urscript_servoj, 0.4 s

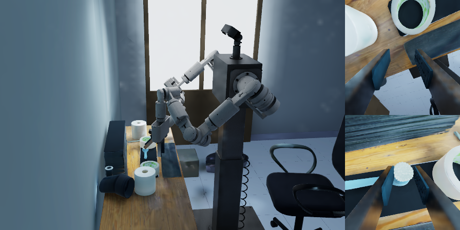R joints -40 96 10 -77 6 93 88, 487 -123 64, 66 -14 -74, -20 -98 0, 30. L joints -133 -99 148 -90 -35 117 -46, 418 158 151, 1 0 -100, -42 -91 0, 37. Camera 523 1713 928, -10 -93 -34, -99 11 0
servoj([-0.6937, 1.6834, 0.1716, -1.3419, 0.1077, 1.6152, 1.5428]) # right
rq_move(173) # right
servoj([-2.3216, -1.7314, 2.5832, -1.5677, -0.6136, 2.0462, -0.7955]) # left
rq_move(154) # left

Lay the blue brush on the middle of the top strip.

servoj([-0.7402, 1.6958, 0.1388, -1.3280, 0.0682, 1.6043, 1.5746]) # right
rq_move(255) # right
rq_move(151) # left
